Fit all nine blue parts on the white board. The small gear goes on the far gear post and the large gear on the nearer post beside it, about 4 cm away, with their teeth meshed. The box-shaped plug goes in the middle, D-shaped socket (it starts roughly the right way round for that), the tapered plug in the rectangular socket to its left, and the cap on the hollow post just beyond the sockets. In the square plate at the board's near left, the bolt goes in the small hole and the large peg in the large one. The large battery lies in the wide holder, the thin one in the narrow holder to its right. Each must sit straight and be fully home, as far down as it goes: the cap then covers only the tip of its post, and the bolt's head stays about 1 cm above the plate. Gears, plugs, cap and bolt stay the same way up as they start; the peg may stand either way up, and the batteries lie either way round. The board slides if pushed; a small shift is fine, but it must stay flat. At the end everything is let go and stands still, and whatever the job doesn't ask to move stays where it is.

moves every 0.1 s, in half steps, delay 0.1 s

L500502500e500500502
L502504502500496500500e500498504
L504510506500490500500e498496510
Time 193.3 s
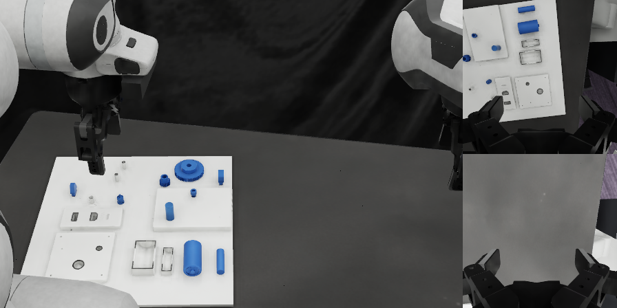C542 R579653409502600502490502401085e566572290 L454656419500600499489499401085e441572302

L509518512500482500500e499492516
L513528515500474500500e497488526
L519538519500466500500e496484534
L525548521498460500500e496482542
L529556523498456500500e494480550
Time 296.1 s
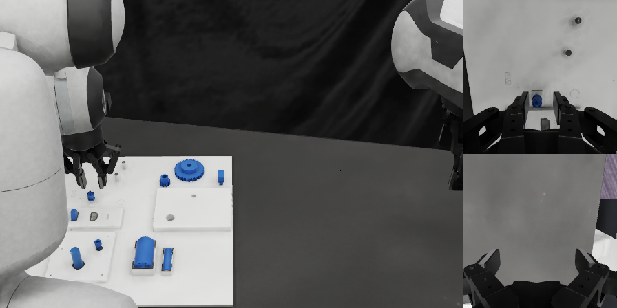C542 R579653409502600502489502401085e566572290 L433715466501600502600499499029e447575380

L581478512496496502500
L583488514494496502500
L579494518494496504500
L581498524494496504500
L575502526494496504500
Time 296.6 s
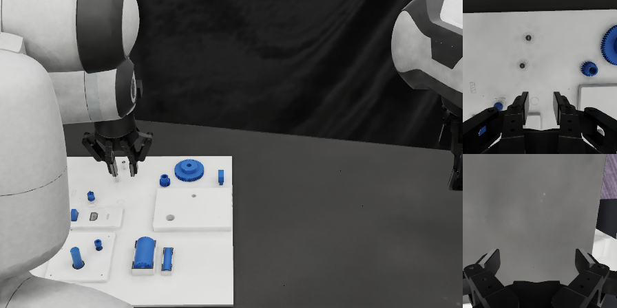C542 R579653409502600502489502401085e566572290 L449712470502600502600498499029e451575379

L567502525494496504500
L543500516494496504500
L533502512494496504500
L524504509494496504500
L524504507494494504500
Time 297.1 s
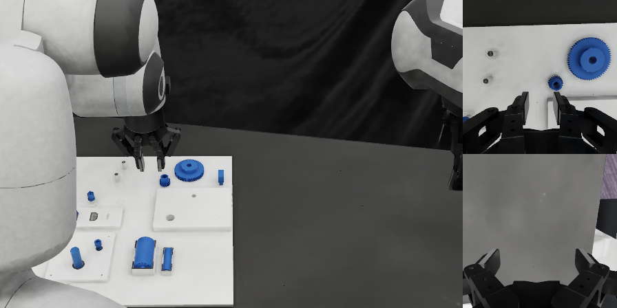C542 R579653409502600502489502401085e566572290 L461713475502600502600498498029e455577383

L524504507494496504500
L522502505494496504500
L516504501494496504500
L510506500494496504500
L506508498494496504500
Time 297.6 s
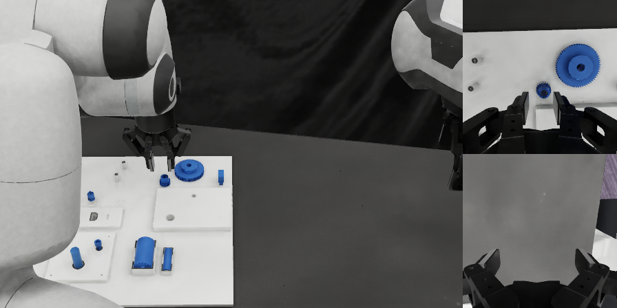C542 R579653409502600502489502401085e566572290 L465715477502600502600498499029e457579385

L504510498494496504500
L502506498496494504500
L502500498496494504500
L500496498498496504500
L500492498
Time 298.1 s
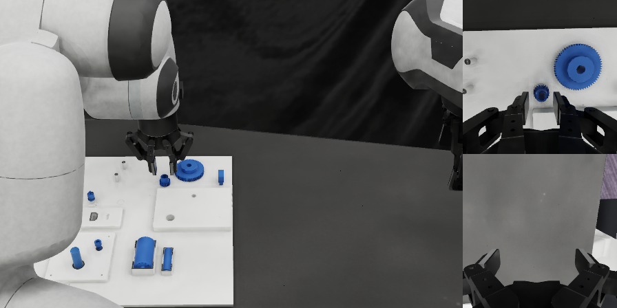C542 R579653409502600502489502401085e566572290 L466718477501600501600499499029e458581387

L500492498
L500492498
L498492496
L498492496
L496494494
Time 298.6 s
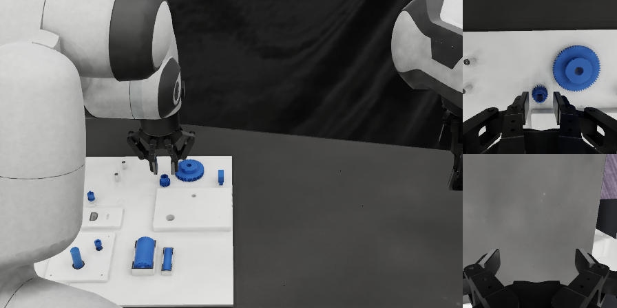C542 R579653409502600502489502401085e566572290 L467718477500600501600500500029e458581387

L494494494
L496494496
L498494496
L500494496
L500496498
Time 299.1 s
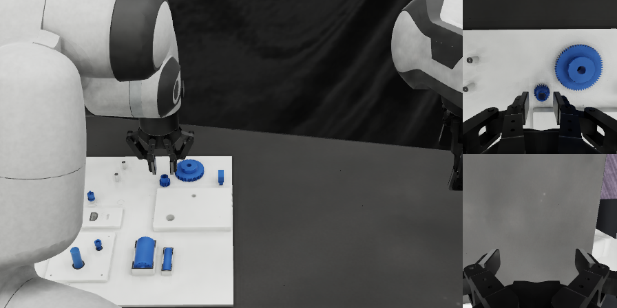C542 R579653409502600502489502401085e566572290 L466717477499600500600501500029e458581387

hold
hold
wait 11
L502506500
L502512500
L502512500
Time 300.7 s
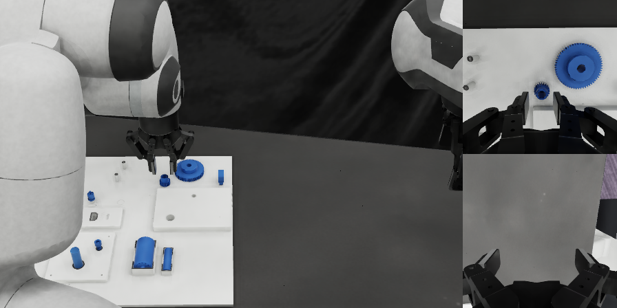C542 R579653409502600502489502401085e566572290 L466717477499600500600501501029e458580387

L502516502
L502520504
L502520506
L504526508
L504530510
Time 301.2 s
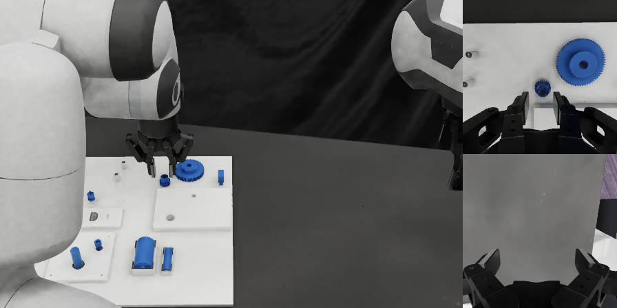C542 R579653409502600502489502401085e566572290 L466718475499600499600501501029e458580387

L505530512
L505526512
L507520514
L507516514
L507514514
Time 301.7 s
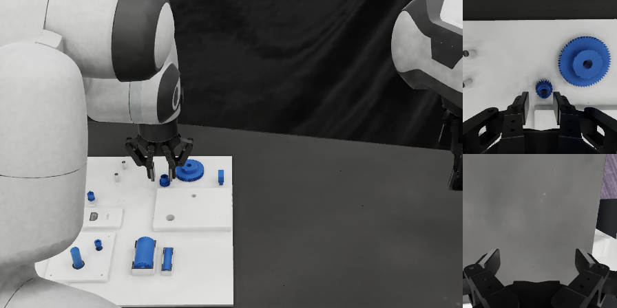C542 R579653409502600502489502401085e566572290 L465720475499600498600501501029e458581388

L507514514
L507514512
L506512508
L504506508
L502502506
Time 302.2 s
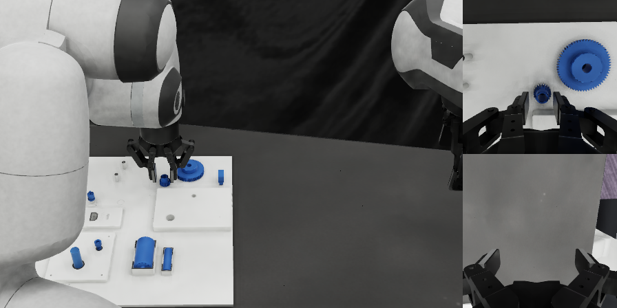C542 R579653409502600502489502401085e566572290 L466722476499600500600501500029e459582389

L500498506
L500496506
L498496502
L500498500
hold
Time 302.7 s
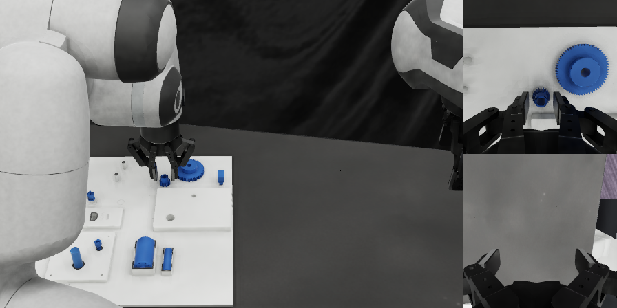C542 R579653409502600502489502401085e566572290 L466722477500600501600500501029e459583389

hold
hold
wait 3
L498500498498500500471
L498500500498500500471
L498500500498500500473
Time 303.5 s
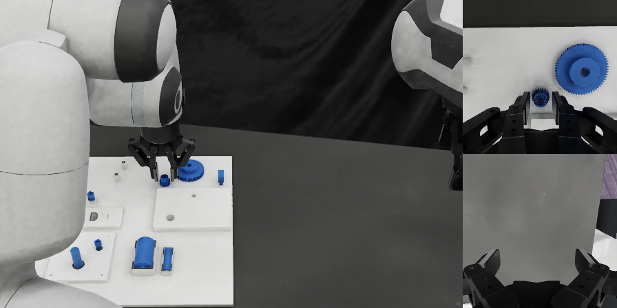C542 R579653409502600502489502401085e566572290 L466722477500600501600500500022e459583389

L500500500498500500482
L500500500498500500486
L500500502500500500486
L500484502500500500486
L500470502
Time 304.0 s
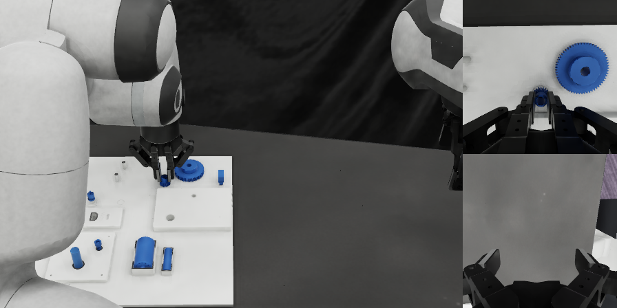C542 R579653409502600502489502401085e566572290 L466722477500600500600500500014e458582389

L484446507
L471424511
L443430521
L421446526
L413466526
